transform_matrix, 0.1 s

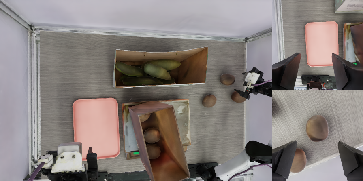R 487 -451 117, 33 42 -84, 92 -33 19, 84. L 285 289 380, 66 0 -75, 0 -100 0, 65. Camera 455 204 852, -1 -17 -99, 0 -99 17
right matrix: 0.203 0.923 0.327 0.487 0.842 -0.335 0.424 -0.451 0.501 0.189 -0.845 0.117; gripper: 0.084
left matrix: 0.748 -0.004 0.664 0.285 -0.005 -1.000 -0.001 0.289 0.664 -0.002 -0.748 0.380; gripper: 0.065

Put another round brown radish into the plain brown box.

right matrix: 0.217 0.923 0.317 0.486 0.843 -0.341 0.416 -0.455 0.492 0.177 -0.852 0.111; gripper: 0.085
